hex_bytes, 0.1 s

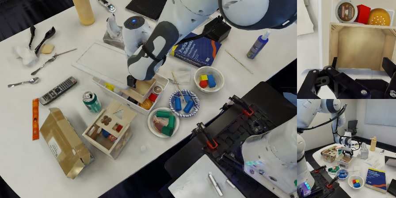R -45 791 501, 0 100 -1, -47 -1 -88, 88. Camera 896, 0 89 45, 100 0 0

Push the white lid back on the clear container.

82480A750800800800001
